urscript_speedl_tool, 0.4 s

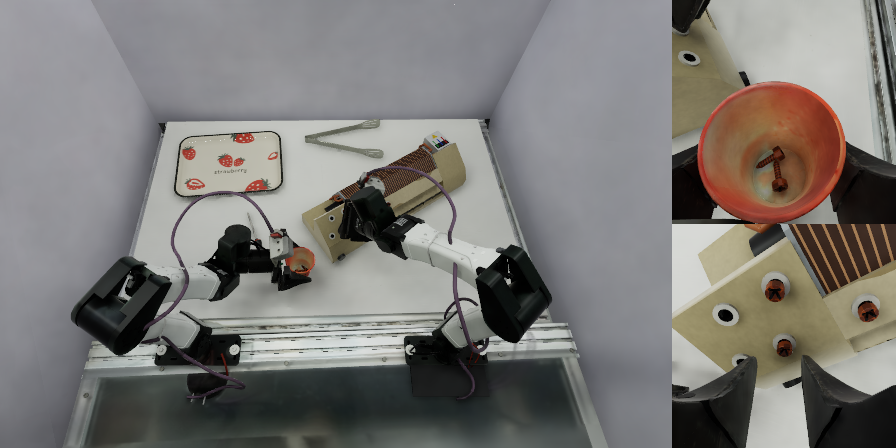R 53 852 481, -35 70 63, 93 33 14, 33. L -54 872 381, 96 23 15, 15 -1 -99, 66. Camera 958, 2 86 50, 100 -3 0

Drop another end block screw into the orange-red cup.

speedl(in_tool([-0.015, 0.010, 0.012, -0.03, -0.05, -0.01]), a=5) # right
rq_move(155) # right
speedl(in_tool([0.000, 0.002, 0.001, 0.00, 0.00, 0.00]), a=5) # left
rq_move(138) # left
